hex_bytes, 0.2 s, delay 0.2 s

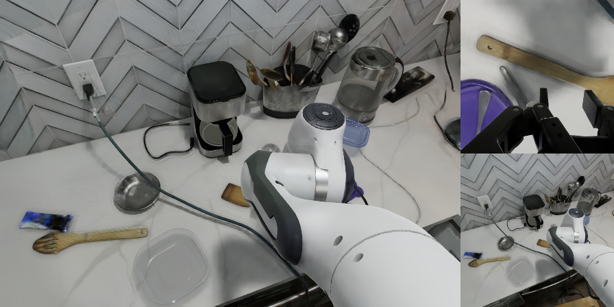R 149 696 412, -2 99 14, -100 -3 7, 42. Camera 801, 1 78 62, 100 -1 0

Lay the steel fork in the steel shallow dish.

7146F485480B85989D766
